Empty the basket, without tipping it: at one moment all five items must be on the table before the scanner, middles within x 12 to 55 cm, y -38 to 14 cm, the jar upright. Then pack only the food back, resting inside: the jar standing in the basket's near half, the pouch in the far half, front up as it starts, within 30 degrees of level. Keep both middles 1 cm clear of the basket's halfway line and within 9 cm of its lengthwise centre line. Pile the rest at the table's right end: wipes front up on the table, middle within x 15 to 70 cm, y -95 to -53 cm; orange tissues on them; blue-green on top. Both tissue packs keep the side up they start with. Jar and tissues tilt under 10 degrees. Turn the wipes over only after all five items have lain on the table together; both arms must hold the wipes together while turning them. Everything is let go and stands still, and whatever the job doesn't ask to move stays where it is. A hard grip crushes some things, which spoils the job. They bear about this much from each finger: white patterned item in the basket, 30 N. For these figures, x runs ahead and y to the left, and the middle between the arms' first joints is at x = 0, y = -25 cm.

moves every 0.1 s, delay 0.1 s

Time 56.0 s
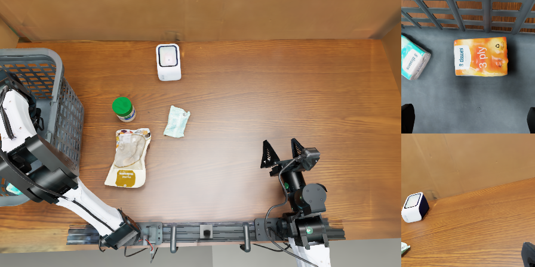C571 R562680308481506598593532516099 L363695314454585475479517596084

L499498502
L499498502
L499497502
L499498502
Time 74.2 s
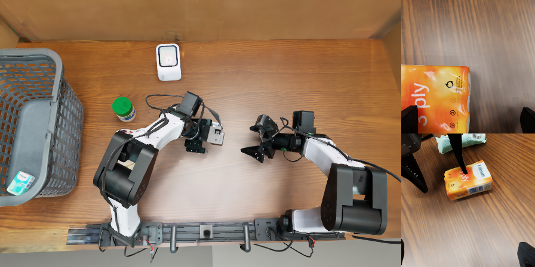C571 R538711318418553520533517593092 L511721318551586500483511402085

R484501504506491502500 L498506471493501497518
R493495502504496503500 L499507475492501497509
R494494503503497503500 L500507480492500498500
R494495502502497503500 L500507483493500497500
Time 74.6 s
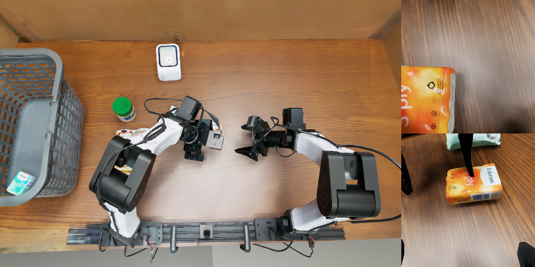C571 R536711318417553518530514594092 L511721315551586500482511402098

R494495502502497503500 L500507483493500497500
R495496501501497503500 L499507483493500498500
R497497500 L499506483493500498500
R498498500 L500504486494501498500
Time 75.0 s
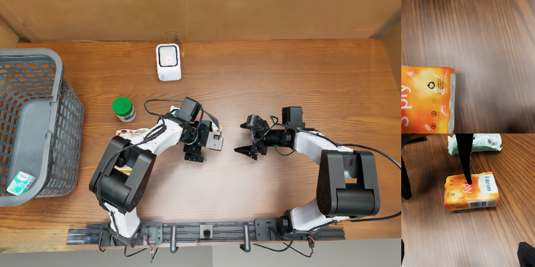C571 R535710319416551517528513595092 L510722313552585498483508402098

L501502491496501498500
L501501495497500499500
L500501496
L499502497
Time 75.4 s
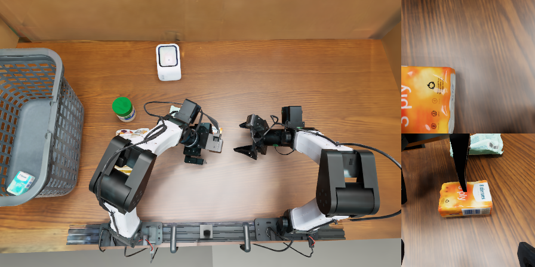C571 R535710319415550517527514595092 L511722311554584496483506402098

L499502498
L499502499
L499502499
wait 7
R491505502
R482509505500499500500
R476514503
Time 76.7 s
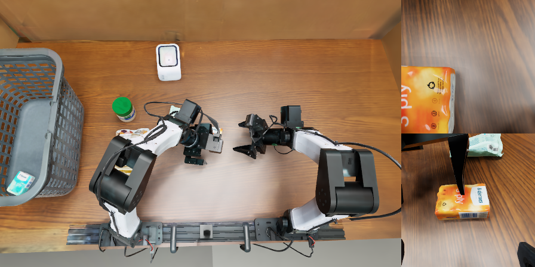C571 R530710321414549517524509597092 L511722311554584495483505402098

R477519501494501499500
R479521499493503498500
R481523498492504498500
R483522497492505498500
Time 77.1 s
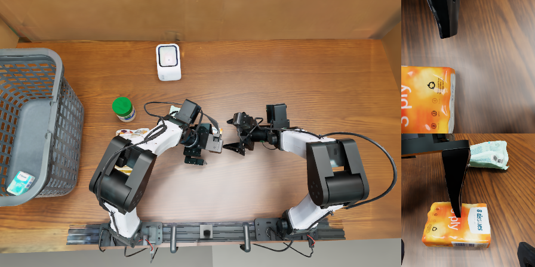C571 R521714324413548516521507597092 L511722311554584495483505402098

R485523495491505498500
R487522494491505497500
R489521495492504497500
R495517495493504497500
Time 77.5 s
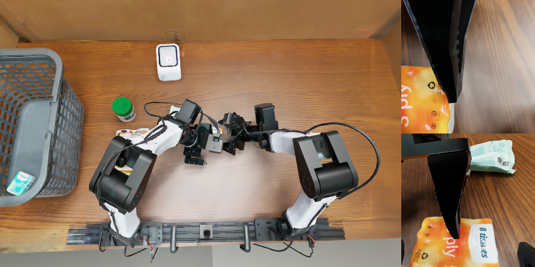C571 R515718324414548515522509597092 L511722311554584495483505402098

R501513496494504498500
R504508497496504498495
R504507497497503498495
R504507497498503498492
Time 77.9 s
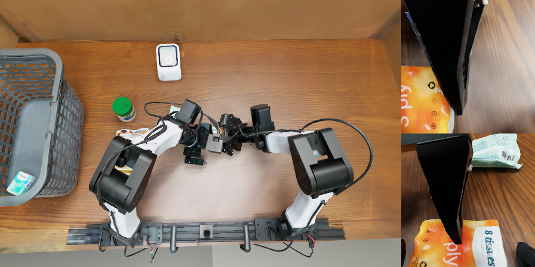C571 R515719323414549514523512597088 L511722311554584495483505402098

R504507497498503498492
R504507496497502498492
R503505496498502499492
R502502498499501500492
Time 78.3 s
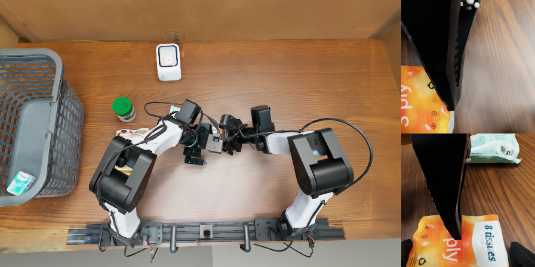C571 R515721323415550515525513596074 L511722311553584495483505402098

R501502499499501500492
R501500500500500500492
R501500500500500500492
R500500500500500500492
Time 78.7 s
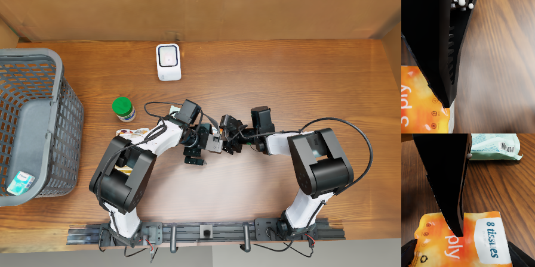C571 R515721322415550515525514596065 L511722311553584495483505402098

R500500500500500500492
R501500501500500500492
R501500501500500500495
R500500501500500500495 L499496500
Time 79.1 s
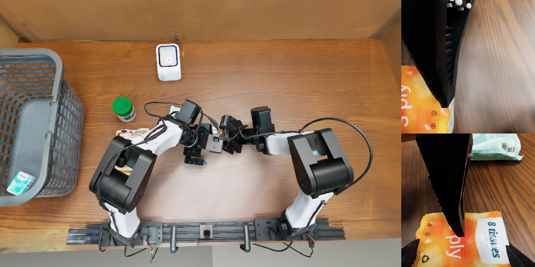C571 R515721322415550515525514596064 L511722311553584495483505402098

R500500500500500500506 L499492500
L498488502
L497484502
L497479504
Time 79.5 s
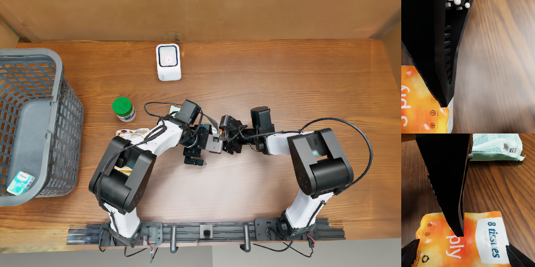C571 R515720321414549513524515596064 L510722309552585493483503402098

R501501502 L497474506503501498500
R503501504 L496469509504501497500
R504502506502503498500 L495465511505501496500
R505503507502503497500 L497468513506501495500
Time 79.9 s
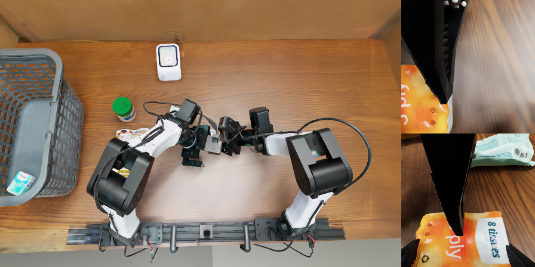C571 R513719320412547511520516597064 L508720308550586490483499402099

R507505507501504495500 L500472513507501494500
R508506507501505495500 L502475513507501494500
R505503506501503497500 L504476513507501494500
L505479513507502494500
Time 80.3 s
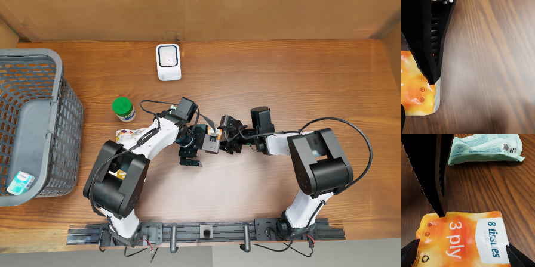C571 R515721322415550515525513596064 L506717308549587490483498401099

R498499498 L505479513507502494500
R498499498 L506481512507502494500
R498499498 L506486509505501495500
R498499498 L504492504502501497500
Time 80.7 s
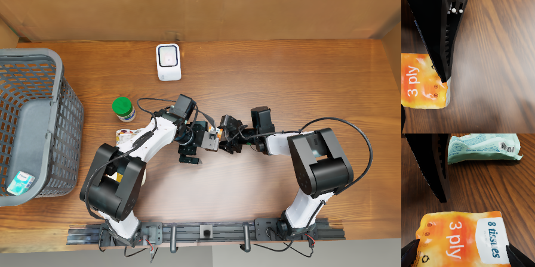C571 R515721323415550516525513596064 L507713310553585494482504402099

R498499499 L503497503
R498498499 L502499502
R498498500
R499498500
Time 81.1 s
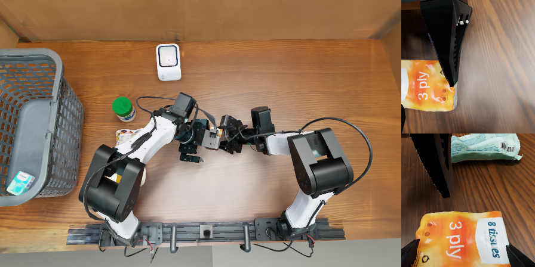C571 R515721323415550516526513596065 L508712311554584494482505402099

hold
R499498500500500501525 L490486501
R499498500501500501525 L481471502500499501500
R500500500500500500514 L468452504503497502495
R500501499 L461440507507495502495
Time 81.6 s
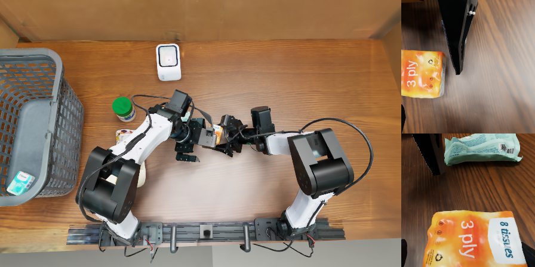C571 R515721323415550516526513596089 L500702311552585494485501401096

R510493497 L452439506509491505493
R520485496 L445445506510488509493
R528475494 L439451504509486512493
R530468496505500503500 L436455504509484515493
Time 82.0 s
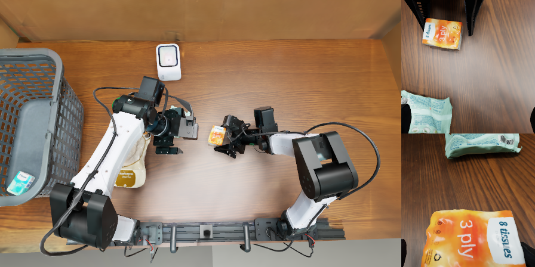C571 R522720320418555514529520593089 L485683311548587506498508400087

R528456499512504504500 L433457503510482516493
R526448497515509504500 L432458501510482518493
R525450491512513504505 L429459499509481519493
R525455489508517503505 L428460498508480519493
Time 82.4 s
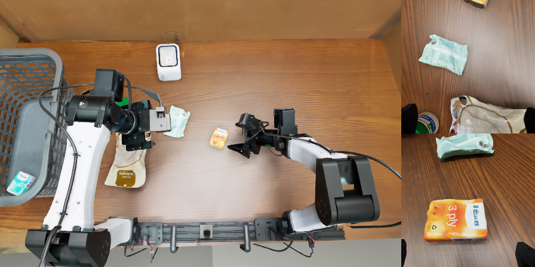C571 R533707320421554530540507592091 L464667312533591524517520403077

R525460490506520503505 L427461497508479520493
R525461491505521503500 L426461495508479521493
R523465492503520503500 L426461492507479521494
R521469492503518503500 L425462490506478521500
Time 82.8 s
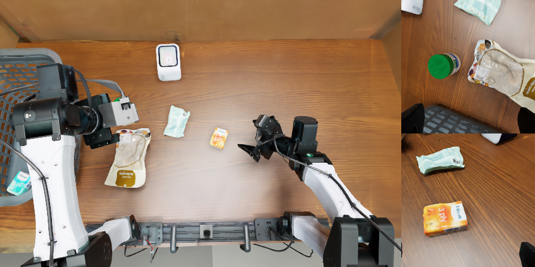C571 R543692318433550554562498579096 L437649311505591542537537415067

R513481495501512503500 L424464489505478521500
R505492496500506504500 L423467488503478520500
R500500497499501504500 L421475487499479519500
R498500496499499504500 L420482487496479517500
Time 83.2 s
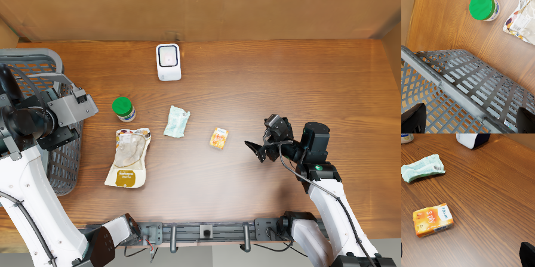C571 R546690318438550560569498573096 L416635307480584550547553429067

R497498497500498503500 L421496487492480513500
R496497497501498503500 L423506486489480510500
R496497496501498503500 L425524486483480506500
R496497497501498503500 L426536486480480503500
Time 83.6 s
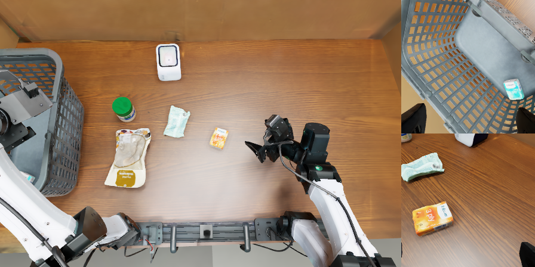C571 R546690317438550560569499572096 L389635303459584536557554438067

R496496498501498502500 L432552484477480500500
R497497499 L438562482476480499500
R498498499 L450572480476480498500
L459583477474479496500
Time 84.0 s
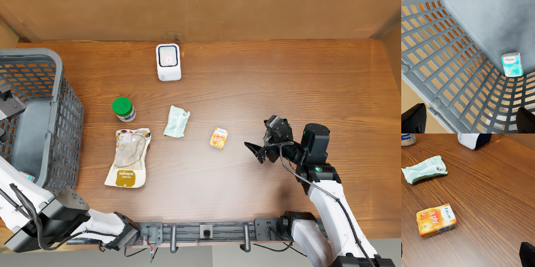C571 R545689317436548560568499573096 L370652300456589512568542440067

L470587479471477494500
L476586483469475493500
L481580488469475493500
L486575491469476494500
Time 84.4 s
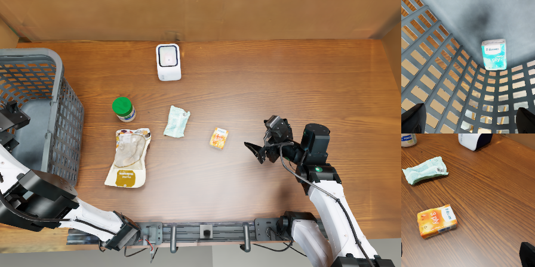C571 R545689317436548560568499573096 L364675295467592480583518447067

L485560492477482500500
L484551490484487504500
L490531488489492504500
L498521488490495502500
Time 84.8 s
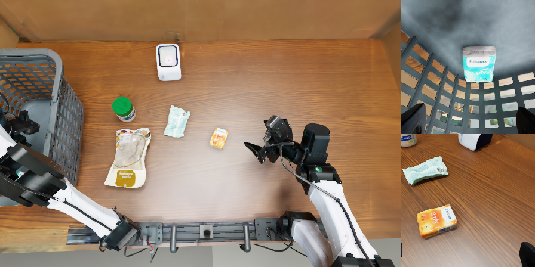C571 R545689317436548560568499573096 L360690295473589462590509457067

L500516489491497500500
L500515490492498500500
L500515491492498499500
L501515491492499499500
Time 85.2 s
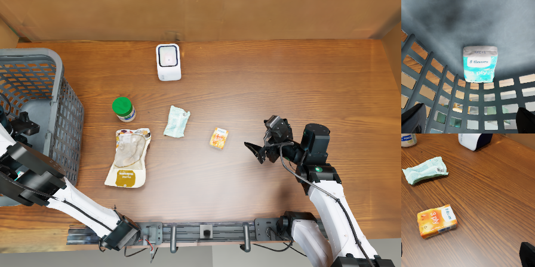C571 R545689317436548560568499573096 L360691294473587460590509458067

L501513492493499499500
L501508494495499500500
L500503497
hold
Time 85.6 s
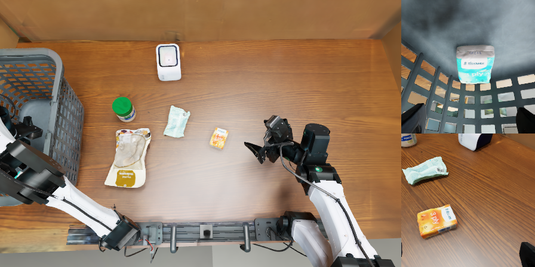C571 R545689317436548560568499573096 L360694292473585455591507459067

hold
hold
hold
L499507494500501498500
L498514488500502497500
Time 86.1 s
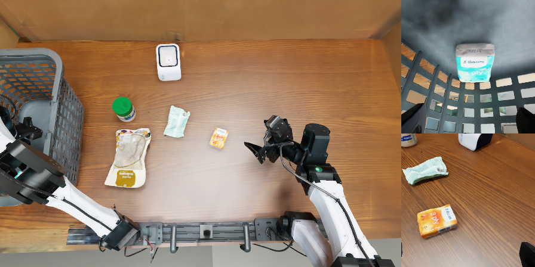C571 R545689317436548560568499573096 L360696292474585454591506459067

L496517482500502496500
L495513479500502496500
L494510483501502498500
L494510487502503499500
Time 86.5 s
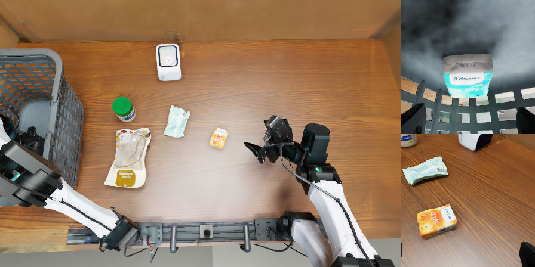C571 R545689317436548560568499573096 L358706285477585452591501459067

L494509489503503500500
L493508488503503500500
L493506488502502500500
L493505489502502501500
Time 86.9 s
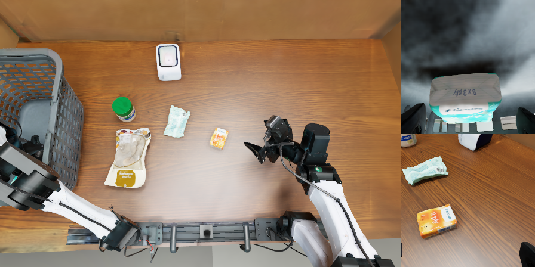C571 R545689317436548560568499573096 L356713281478585453591501459067

L492505491503502501500
L493506490502502501500
L494500493
L497496496
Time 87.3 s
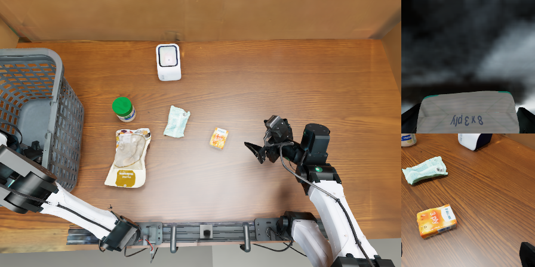C571 R545689317436548560568499573096 L355716279476585453591503458066

L499496497
L499496497
L499496497
L499496497
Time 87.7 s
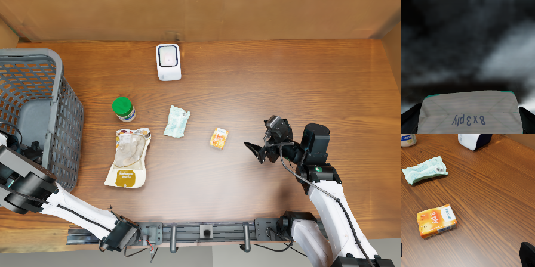C571 R545689317436548560568499573096 L355716279476585453591502458066

L499496498
L500497499
L500497502
L500497503
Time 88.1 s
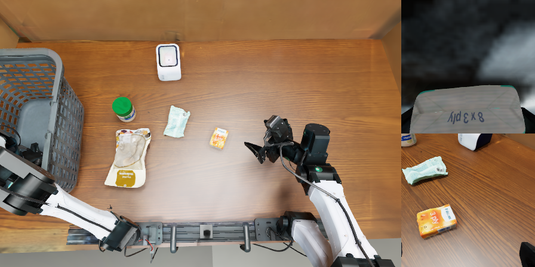C571 R545689317436548560568499573096 L354716278476585453590502457066

L500497503
L500497502
L500497502
L499497502
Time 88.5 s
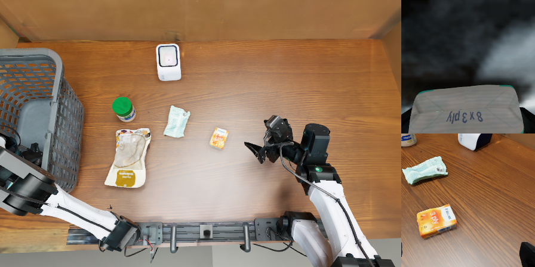C571 R545689317436548560568499573096 L355716278477586454590502457066

L499497501
L499497501
L499498501
L499498501
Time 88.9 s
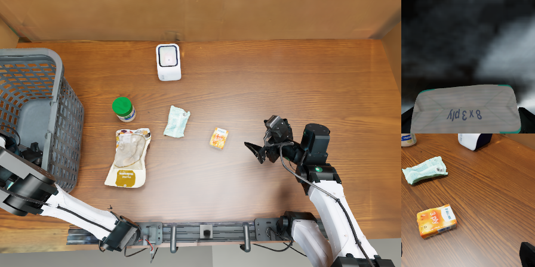C571 R545689317436548560568499573096 L355716278477586455590502457066

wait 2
L499499501500500500495
L499499501500500500495
L499499501500500500493
L498499501500500501493
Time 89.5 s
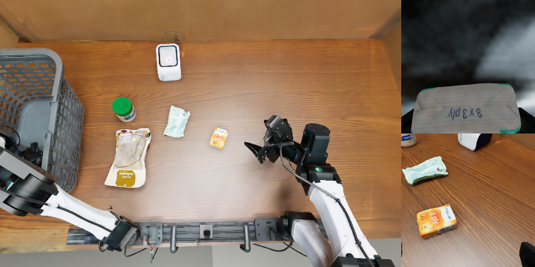C571 R545689317436548560568499573096 L355716278477586455590502457058

L498499501500500501493
L499499501500500500493
L499499501500500500493
L498499501500500501493
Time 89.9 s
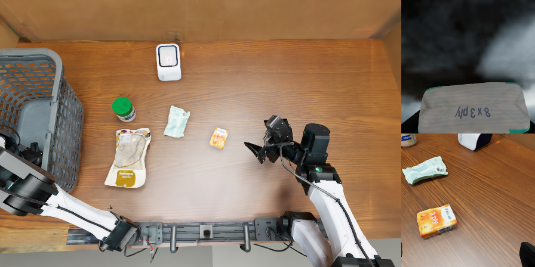C571 R545689317436548560568499573096 L355716278477586455590502457050

L498499501500500501493
L498499501500500501493
L499499501500500501495
L499500501500500500495
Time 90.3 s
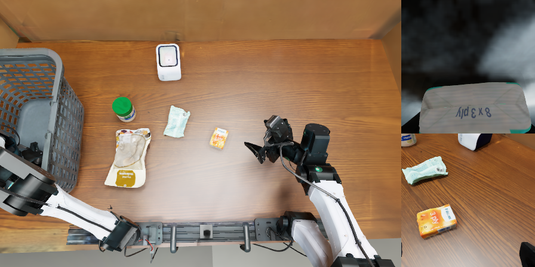C571 R545689317436548560568499573096 L354716279477586455590502457049

L499500500500500500506
hold
hold
hold
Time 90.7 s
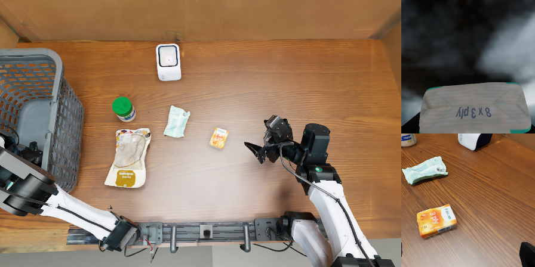C571 R545689317436548560568499573096 L354715279477586455590502457049

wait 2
L504489505
L508477511
L511459519504499502500
L514446527508498505500
L519432530515496507500
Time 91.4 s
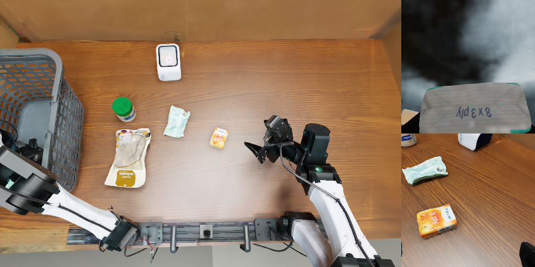C571 R545689317436548560568499573096 L358706282478586454590499456049

L522425530522494509500
L527424528527493509500
L531426526530492508500
L534428526532492507500
